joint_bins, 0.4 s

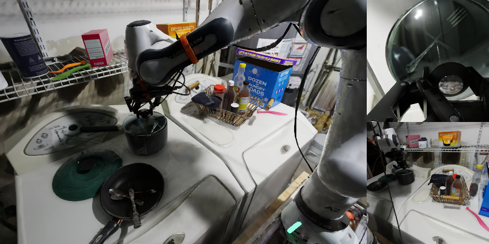R joints 2 16 26 -105 -16 127 47, 600 274 152, 15 -2 -99, 17 99 0, 54. Camera 13 526 557, 64 -50 -58, -60 -80 3

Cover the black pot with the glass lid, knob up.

127 128 129 128 127 128 129 41
